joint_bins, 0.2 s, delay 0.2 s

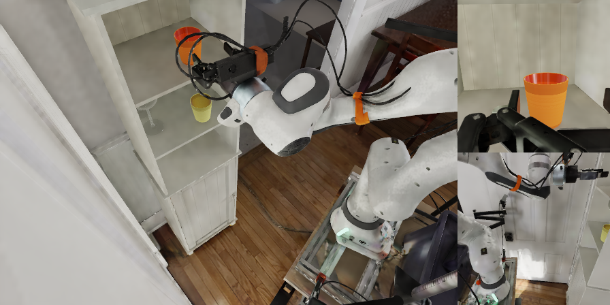R joints 23 -33 7 -140 -107 129 -62, 528 142 962, 95 -32 6, -32 -95 -2, 88. Camera 99 598 1385, 37 -46 -81, -78 -63 0

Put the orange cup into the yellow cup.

127 131 126 130 124 130 130 255
